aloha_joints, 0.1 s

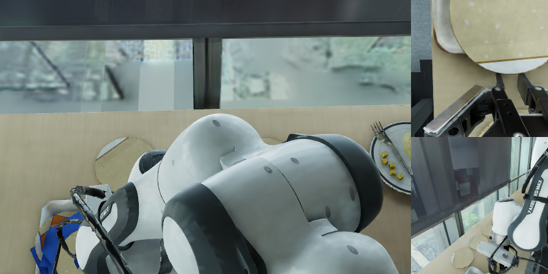R joints 22 49 11 -118 18 171 97, 471 324 25, -2 22 -97, 100 7 0, 24. Camera -10 190 1211, 53 0 -85, -1 -100 0
[0.378, 0.852, 0.190, -2.055, 0.311, 2.981, 1.692, 0.27]

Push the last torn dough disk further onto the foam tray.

[0.404, 0.866, 0.173, -2.027, 0.315, 2.965, 1.719, 0.27]
